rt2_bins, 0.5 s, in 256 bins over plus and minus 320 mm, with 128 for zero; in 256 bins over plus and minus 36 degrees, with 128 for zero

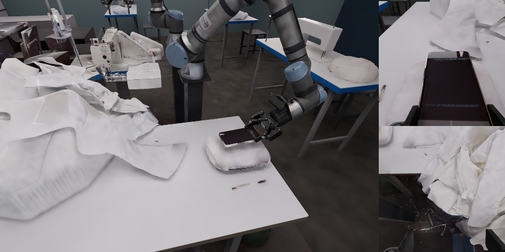R 353 198 444, 0 42 -91, 100 -1 0, 87. L -134 782 70, 87 4 -50, 5 -100 0, 81. Camera 251 1348 616, -17 -77 -62, -98 21 0

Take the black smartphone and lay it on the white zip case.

0 128 128 128 128 128 128 0 127 128 120 128 128 128 137
